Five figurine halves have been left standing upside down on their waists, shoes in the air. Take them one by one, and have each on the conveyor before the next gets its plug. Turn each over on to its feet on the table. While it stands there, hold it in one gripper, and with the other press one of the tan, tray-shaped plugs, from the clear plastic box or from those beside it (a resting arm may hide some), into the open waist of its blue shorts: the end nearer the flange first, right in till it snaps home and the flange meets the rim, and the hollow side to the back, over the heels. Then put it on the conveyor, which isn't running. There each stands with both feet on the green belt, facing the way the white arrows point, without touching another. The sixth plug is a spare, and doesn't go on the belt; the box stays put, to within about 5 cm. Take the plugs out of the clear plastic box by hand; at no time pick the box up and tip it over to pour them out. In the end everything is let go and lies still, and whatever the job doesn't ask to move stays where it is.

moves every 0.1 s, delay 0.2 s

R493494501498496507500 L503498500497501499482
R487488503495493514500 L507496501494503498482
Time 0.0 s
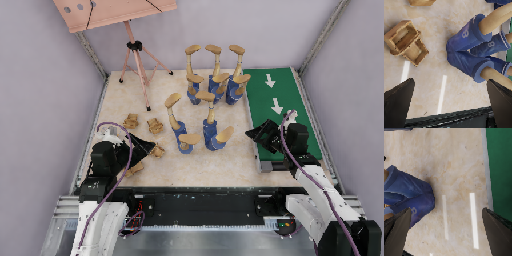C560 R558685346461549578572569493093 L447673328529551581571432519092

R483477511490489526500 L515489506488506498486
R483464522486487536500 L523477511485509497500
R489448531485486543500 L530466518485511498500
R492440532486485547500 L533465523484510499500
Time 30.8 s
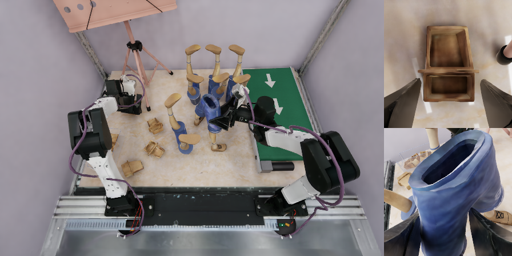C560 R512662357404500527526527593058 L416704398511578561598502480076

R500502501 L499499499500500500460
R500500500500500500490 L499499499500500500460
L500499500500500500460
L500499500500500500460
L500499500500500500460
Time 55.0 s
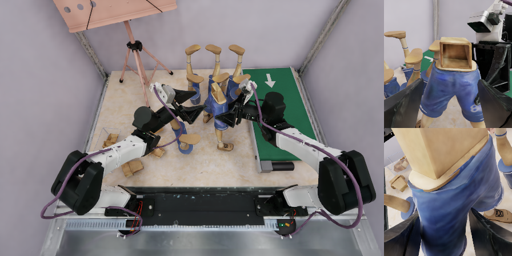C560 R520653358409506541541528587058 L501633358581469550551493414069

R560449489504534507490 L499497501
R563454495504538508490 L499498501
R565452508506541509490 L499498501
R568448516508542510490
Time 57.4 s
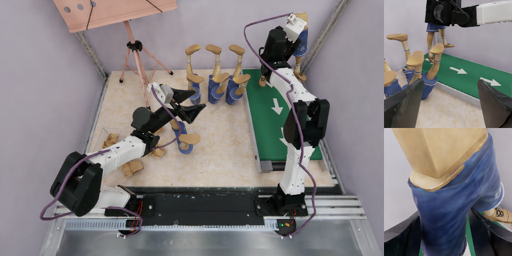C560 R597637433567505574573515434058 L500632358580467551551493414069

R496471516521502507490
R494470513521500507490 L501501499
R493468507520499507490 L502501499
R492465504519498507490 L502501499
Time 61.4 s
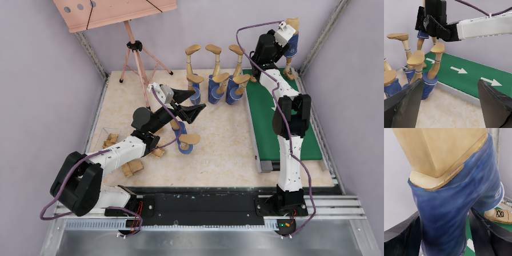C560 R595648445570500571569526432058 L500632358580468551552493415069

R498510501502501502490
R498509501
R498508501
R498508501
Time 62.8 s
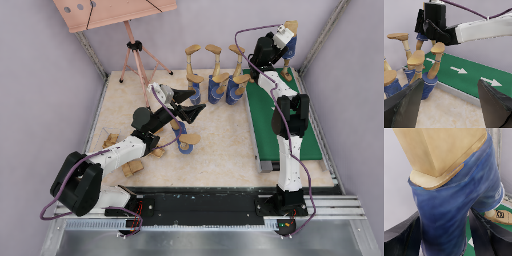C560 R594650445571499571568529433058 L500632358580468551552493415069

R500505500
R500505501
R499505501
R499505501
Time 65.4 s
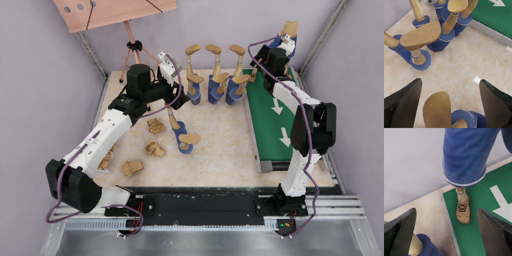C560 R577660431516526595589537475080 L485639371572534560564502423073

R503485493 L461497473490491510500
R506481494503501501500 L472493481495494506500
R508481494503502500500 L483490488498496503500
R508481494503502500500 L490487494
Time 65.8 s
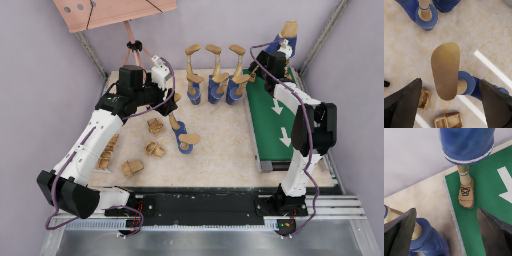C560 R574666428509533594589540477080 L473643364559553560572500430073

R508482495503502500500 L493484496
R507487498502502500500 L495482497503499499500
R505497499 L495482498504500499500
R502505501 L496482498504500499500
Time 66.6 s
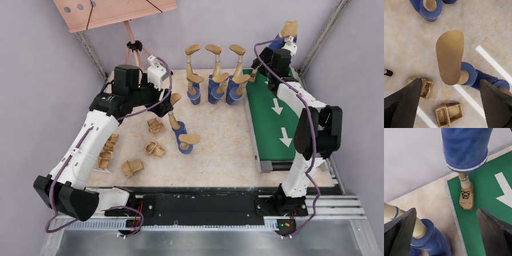C560 R576660427510531595588542478080 L469641363556556562573501432073

R500504502 L501503500
R500504502 L501503500
R500504502 L501503500
R500503502 L501503500
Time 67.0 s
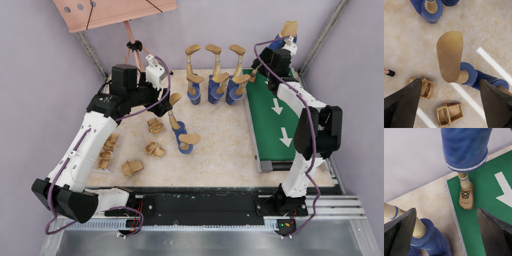C560 R576660427510531595588541478080 L469640362556555562574502432073

R500503502 L501503500
R500503501 L501503500
L501503500
L501502500
R500498501 L501502500
R500498501 L501502500
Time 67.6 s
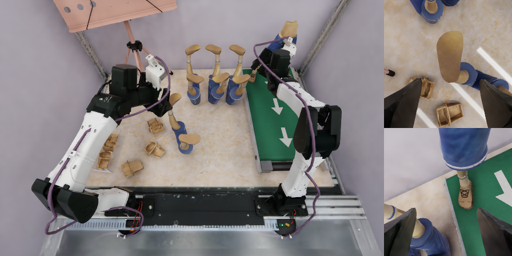C560 R576661427510532594588541477080 L469640362556555562573502432073

R500498501 L501502500
R500498501 L501502500
R500498501 L501502501
R500498501 L501502501
R500498500 L500503501
R500498500 L501505503
R500498500 L503508505
R500498501 L505516508498500502500
R500498500 L506522510497500503500
R500498500 L508525510497500504500
R500498500 L507526510497500505500
R500498500 L507524509498500505500
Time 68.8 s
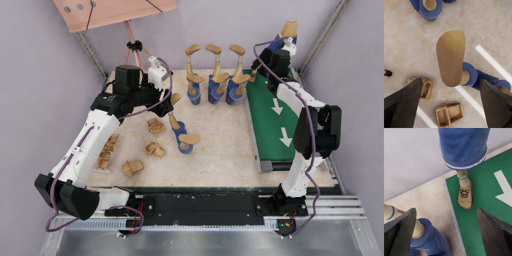C560 R576661427510532594588541477080 L470644364556557560573500432073

R500498501 L507522509498500505500
R500498500 L504519508499499505500
R500498500 L504515506499499504500
R500498500 L502509504500499503500
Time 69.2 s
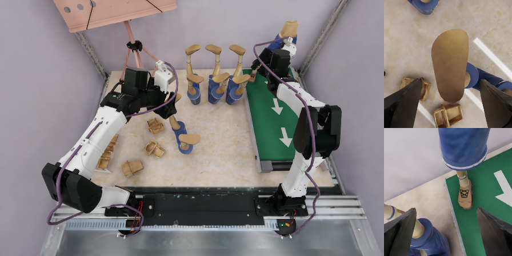C560 R576661427510532594588541477080 L472651365555562557572499431073

R500498500 L501504504501499503500
R500498500 L500502503502499502500
R500498500 L500502503502499502500
L500502503
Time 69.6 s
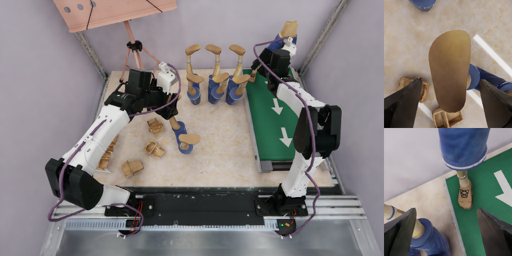C560 R576661427510532594588541477080 L473654366554564555572499431073

L500502502
L500501502
hold
hold
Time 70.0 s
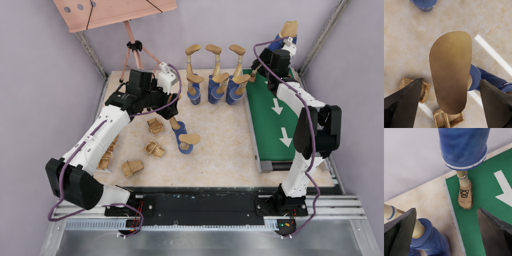C560 R576661427510532594588541477080 L473654366553564556572500431073

hold
hold
hold
hold
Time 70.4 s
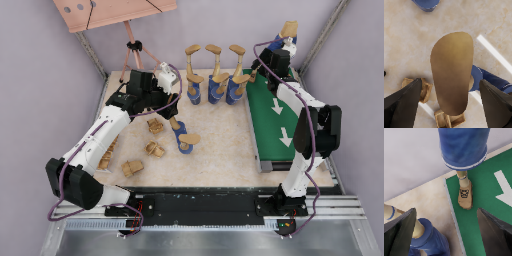C560 R576661427510532594588541477080 L473654367552564557573501432073

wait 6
R492502490496497511512 L502501499499501500460
R484505481491493523512 L503501499499502500460
R478498459486491539509 L503501499499502500460
R476488439481489551500 L503500499500502500465
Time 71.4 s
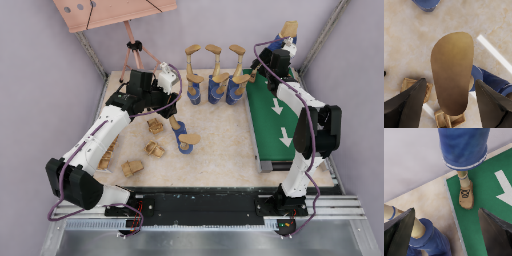C560 R576661427510532594588542477083 L473654367552564557573501432062

R472478419477487558500 L502499499500501499469
R467476406473485560500 L502499499500501499470
R458488399469479554500 L502499499500501499470
R450500394465474549500 L502499499
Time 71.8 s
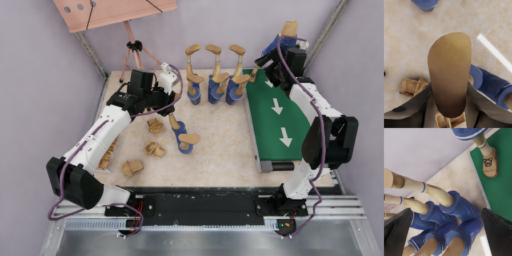C560 R572653413486539591563575477092 L473655367552564556572501431030

R443517396462468543500 L503490497500502498490
R439527397460464539500 L505482495500502496490
R440535403455465539500 L511471495502505494490
R442538407450468540500 L517461496505507491490
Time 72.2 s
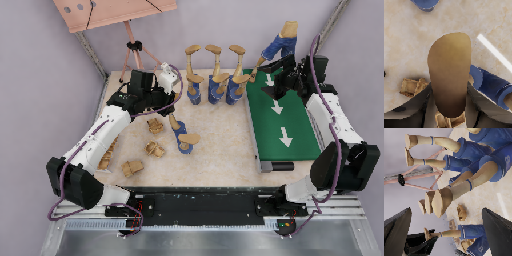C560 R561645387451544575533589469092 L473655367552564556572502431030

R448536417448473538500 L531446496512514487490
R453534426448477536500 L544435496518519484490
R463529443456482528500 L556433490526527485490
R473525456464487521500 L564431485533533485490
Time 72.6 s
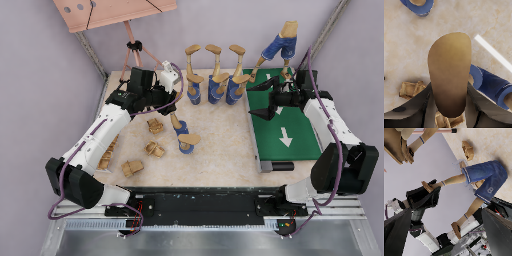C560 R548654366421545541517581444092 L477651365557562554568501427030

R484514470475492515500 L566432480542538490490
R489507477482495511500 L563433476549539493490
R492505481485496509500 L555439470557537497490
R493506482486497508500 L548443466562535499490
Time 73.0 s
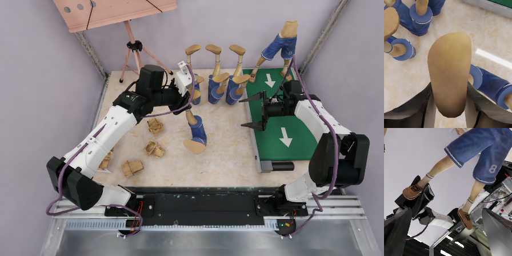C560 R541660357411540522513568427092 L495642361576547545542516411030

R493506483487497507500 L535448458563530499490
R493507483487497507500 L525447454563527498490
R494505486489497506500 L511452455555520496490
R496502490492498504500 L501454458548515494490
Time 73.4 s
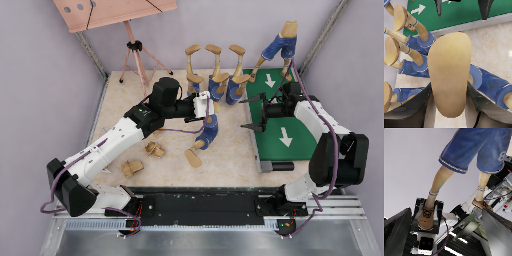C560 R540660356410538520511565425092 L510639348589535530506555417030

R498501495495499502500 L495458472537508492490
R500501497 L492463482528504491490
L494464495521500490490
L496463502517498490490
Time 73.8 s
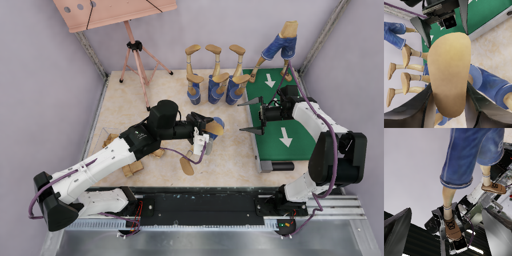C560 R539661353408536515510560420092 L512639332593529521489579439030

L498461505514498490490
L499459506514498489490
L499459505513498489490
L499459505513498489490
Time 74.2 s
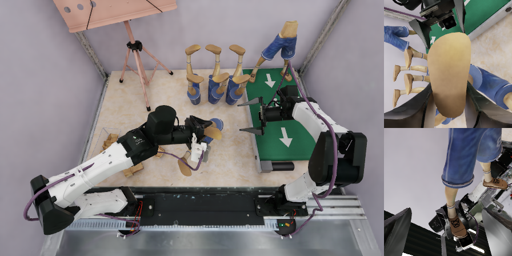C560 R539661353408536515510559420092 L511640330593529521487581443030

L499461505512498489490
L500466503510499491490
L501475503507499493490
L502484502504500496490
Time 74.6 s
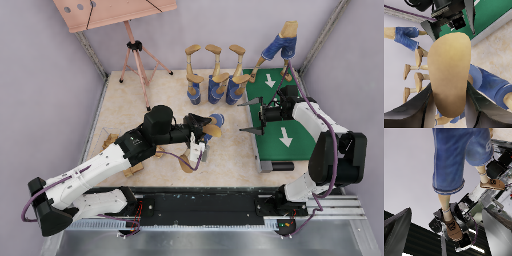C560 R539661353408536515510559420092 L510635331594524524491586449030

L502491502
L502494501
L502495501
L501497500
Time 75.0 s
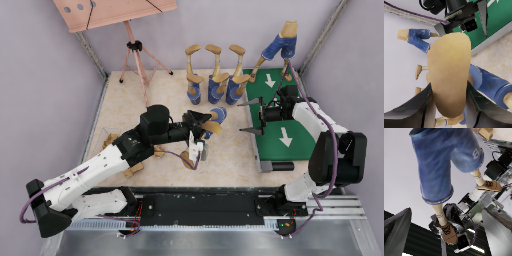C560 R539661353408536515510559420092 L510631331595518525495588453030

hold
L501503500
L501504500
L501504500
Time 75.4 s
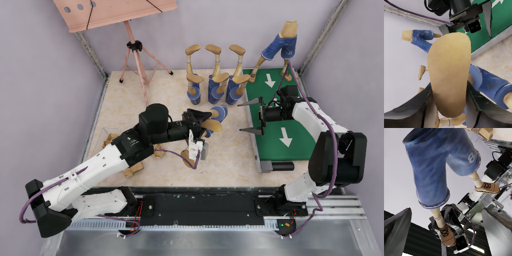C560 R539661353408536515510559420092 L510629331595517525497589454030

L501504500
L501504500
L501503500
L500502499
hold
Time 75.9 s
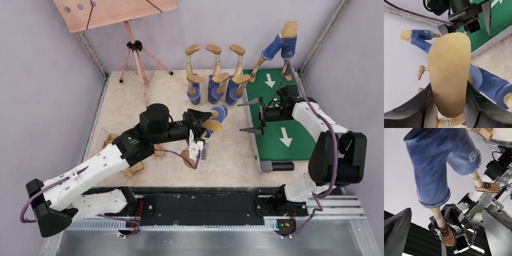C560 R539661353408536515510559420092 L510629332595517525496589454030

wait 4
R496497508504501500500
R492495516507503499500
R483491520509503499500
R474487520510503499500
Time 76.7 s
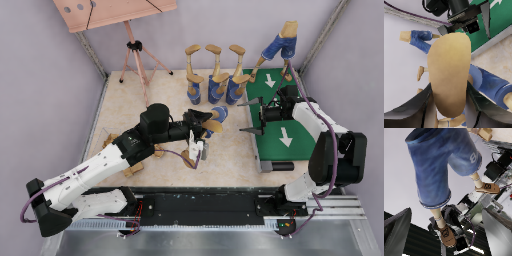C560 R539661353408536516510560420092 L511629331595517525496588453030

R470488517509502500500
R470490514507503500500
R472493513506503501500
R473495512505503501500
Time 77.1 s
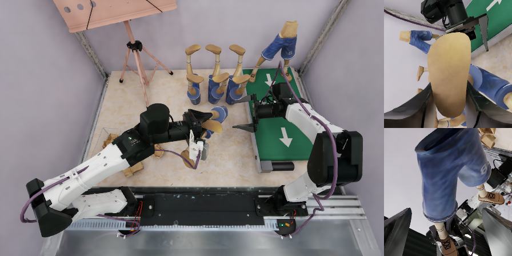C560 R532661357409537517511563423092 L511630331595518525496588453030

R474497510504503502500
R475500509502502502500
R480502507
R485502507500501501500
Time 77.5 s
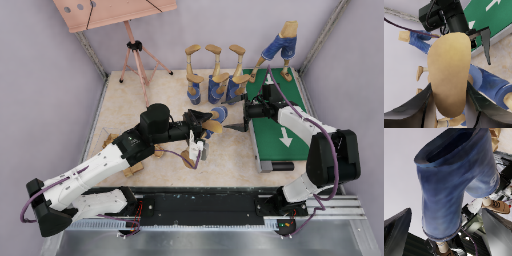C560 R523663358409537517512564424092 L511630331595518525495588453030

R491500506
R495497506
R496495506
R497494505503501501500
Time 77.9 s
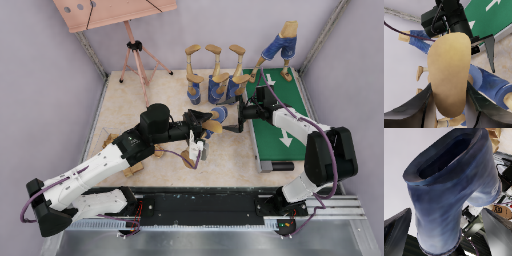C560 R519665358409538516512562423092 L511630331595518525495588453030

R497494505503501501500
R497494505503501501500
R497494504
R498495503
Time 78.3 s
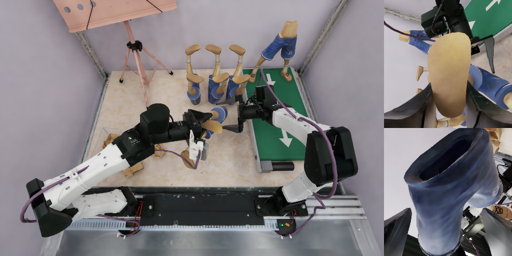C560 R519665358409538517511563423092 L511630331595518525495588453030

R499497502
R500498502
R500498501
hold
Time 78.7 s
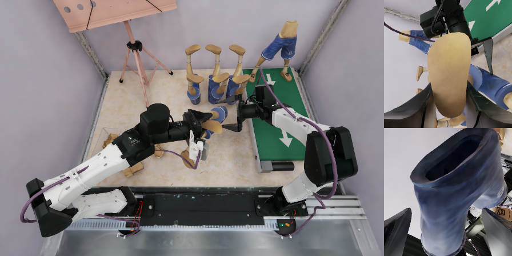C560 R519664359409537518511564424092 L511630331595518525495588453030

hold
R500499500500500500460
R500499500500500500460
R500499500500500500460
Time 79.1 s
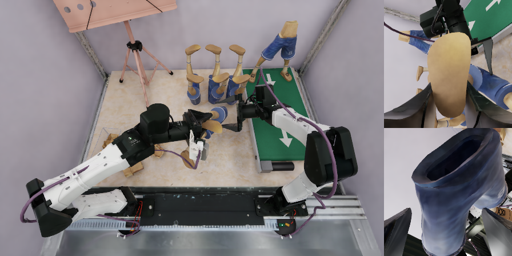C560 R519664359409537518510564424087 L511630331595518525495588453030

R500499500500500500460
R500499500500500500460
R500499500500500500460
hold
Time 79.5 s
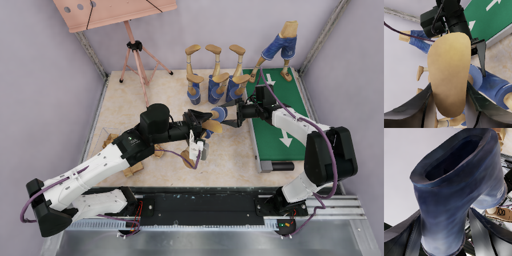C560 R519664359409537518510564424059 L511630331595518525495588453030

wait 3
R499492499501499502490 L501508501498500502540
R499485497501498504490 L501517502496500504540
R499486497501498504490 L501516501496500504540
R498485496501497504490 L501523501494500506510
R498484496502497504490 L496531496491500509506
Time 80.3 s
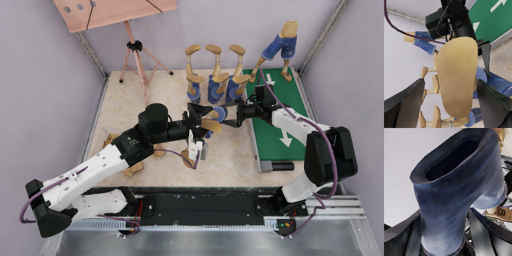C560 R519664359409537519510564424059 L510627331596515525498590456068

R498484496502497505490 L490535491489499512500
R498484497502497505490 L480533480487499513500
R498484497502497505490 L471533472486499515500
R498484497502497505490 L463537472480496518500
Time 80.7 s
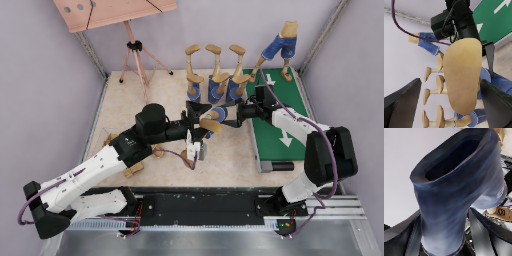C560 R519664359409538519510563423059 L509625330596513525499590457075

R498485497502497504490 L460542475475493521500
R499487496502497504490 L458551490463486526500
R499490496502498503490 L457559502454480531500
R500493497502498502490 L456567513446474533500
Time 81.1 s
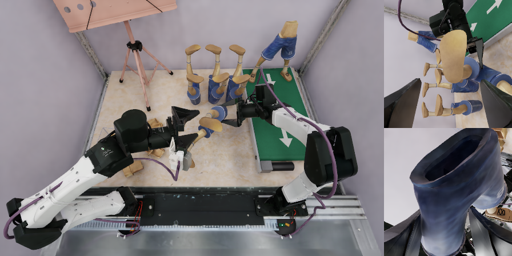C560 R518663359409536518510563423059 L500621322596515524498589454075

R500497498 L451572519442468534500
R496495497502499501490 L451582521439465534500
R492492495503499502490 L450586519438464532500
R483483485509496504490 L445590518440462530500
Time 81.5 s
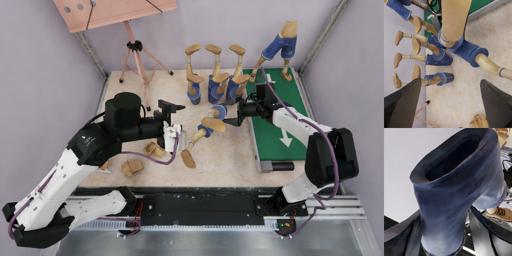C560 R518660358407533516510565425059 L489622328585540535498568426075

R476477476513493505490 L441589517443460527500
R472474464521490506490 L430587512448458525500
R471476457526488506490 L422581508452456523500
R476482460531489505490 L414571502458454521500
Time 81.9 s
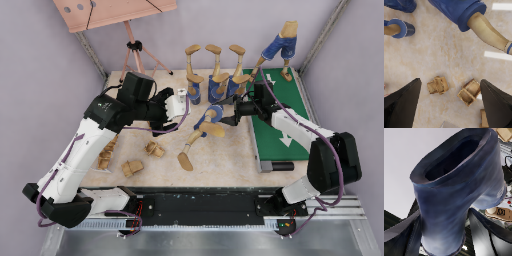C560 R514654355405528515510571431059 L479637340564568536515535408075

R480486468535491504490 L410565498461454520500
R487492483536495503490 L411567495462455518500
R491498493536499502490 L413571493461457516500
R494504502533502501490 L415575491462458513500
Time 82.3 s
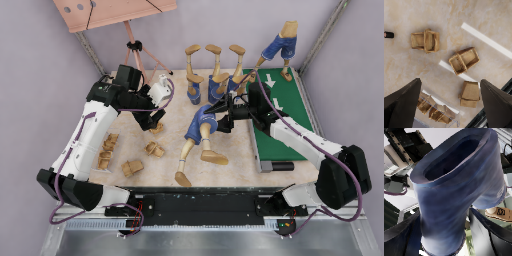C560 R505643340402517505513588454059 L456651351538585538552514416075

R495507506530504500490 L417575489463459511500
R496508509527505500490 L417570486468459508500
R496509512525506499490 L417564487474459506500
R496509513524507499490 L424559482477463504500
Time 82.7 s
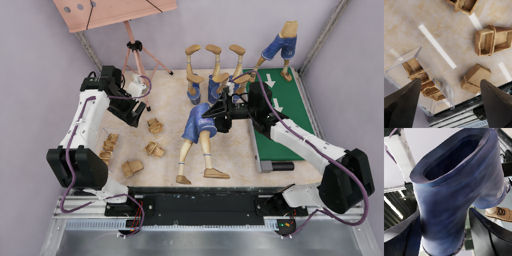C560 R502638336401510503510599487059 L426668359512595529584506447075

R496509514523508499490 L433556477478467502500
R496508515522508500490 L456550472478476499500
R496507516522509500490 L475543470478483497500
R497507517522509500490 L493532470480490496500
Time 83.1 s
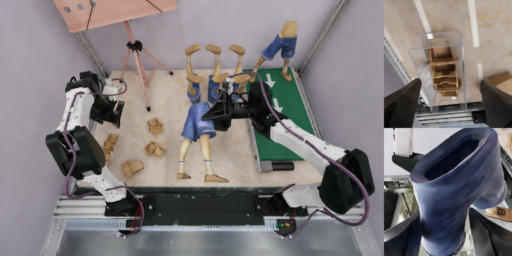C560 R502637336400508502508599507059 L401680362498597523598507479075

R496507517522509500490 L502525470482494496500
R496508516522509500490 L506521471483496496500
R496507517522509500490 L506520471483496496500
R496508517522509499490 L506520470483496495500
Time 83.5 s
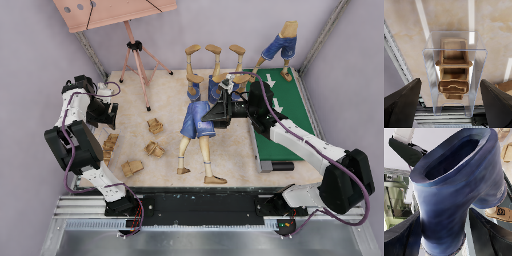C560 R501637336400506502506597524059 L395684362496598520599507487075

R496508517522509499490 L506520470483496495500
R495508517522509500490 L506518471484496495500
R495507517523509500490 L506515473486497496500
R495506517523509500490 L506508477489498497500
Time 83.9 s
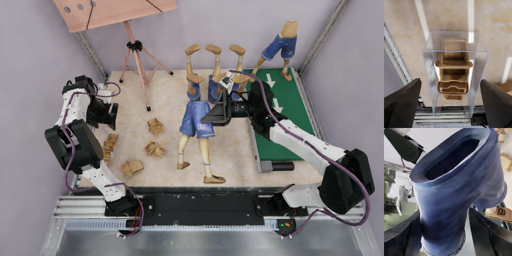C560 R501637336400504502505592540059 L395686361496598518599506488075

R495508518523509500490 L505502484493499498500
R494508518525508500490 L503499491496500499500
R493508517526508501490 L502498494
R492510517530507501490 L502498496
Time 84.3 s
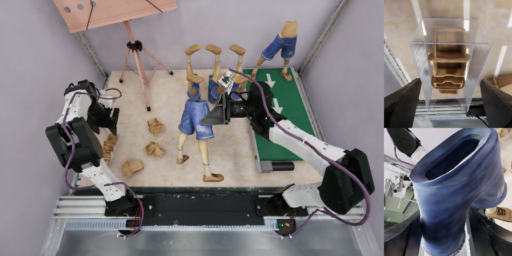C560 R500637336400503501503584555059 L396689356498600509600503491075

R491511516533506501490 L502498497
R488517517539504501490 L501498499
R486521517542502501490 L501498501
R483530518541501501490 L500497502501501500500
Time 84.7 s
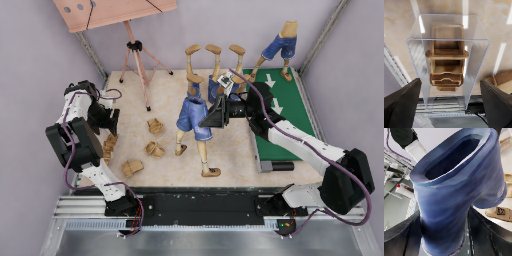C560 R499636335400501499499568574059 L396689355499600506600502491075

R481537520538501501490 L499497503
R483541521529503500490 L499497504
R486543520522504499490 L499497504503501501500
R491540518513506498490 L499497505
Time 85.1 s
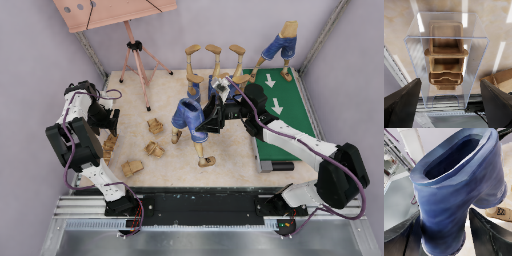C560 R495640335400499491491539592059 L397689354499600506600501491075

R494535517508507498490 L498496505
R495528516505508498490 L498496505
R496522515504508499490 L498496505
R496519515504509499490 L498497505
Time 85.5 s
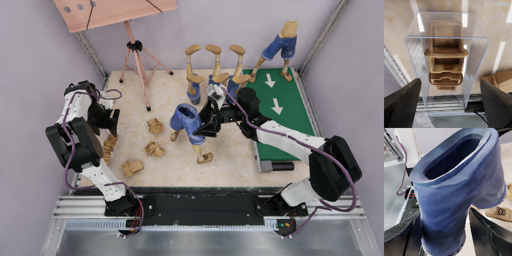C560 R493648336401501487488530595059 L397689354499600506600501491075

R496518515504509499490 L499497504
R496518515503509499490 L499497504
R497518516503509499490 L499497504
R497516516502509499490 L499497503
